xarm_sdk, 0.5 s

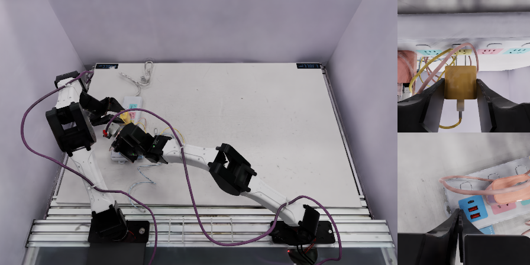R 281 330 50, 27 79 -54, 94 -33 -1, 0. L 429 347 78, 0 -55 -83, 100 -3 2, 42. Camera -179 11 962, 52 3 -86, 1 -100 -3
right.set_servo_cartesian([281.4, 330.3, 49.8, -178.8, -57.1, 69.5])
right.set_gripper_position(0)
left.set_servo_cartesian([428.8, 347.0, 78.5, 178.7, 33.4, 87.6])
left.set_gripper_position(433)

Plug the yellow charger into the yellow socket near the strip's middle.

right.set_servo_cartesian([283.2, 318.6, 36.3, -179.1, -53.9, 69.2])
left.set_servo_cartesian([428.6, 348.9, 75.2, 180.3, 32.3, 88.5])
left.set_gripper_position(0)
